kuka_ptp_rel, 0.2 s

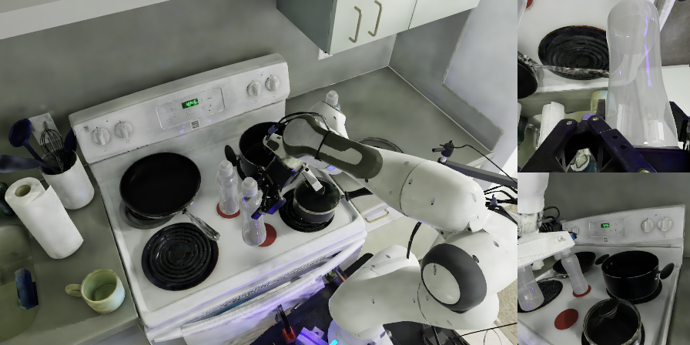R joints 2 -38 -11 -152 39 111 -97, 360 96 224, 10 67 -74, -96 25 10, 65. Camera -173 477 1147, 51 -39 -76, -61 -79 0

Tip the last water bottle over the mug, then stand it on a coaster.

PTP_REL {A1 -0.14, A2 2.11, A3 -3.90, A4 -0.63, A5 0.68, A6 1.40, A7 -5.50}
GRIP(25.4)
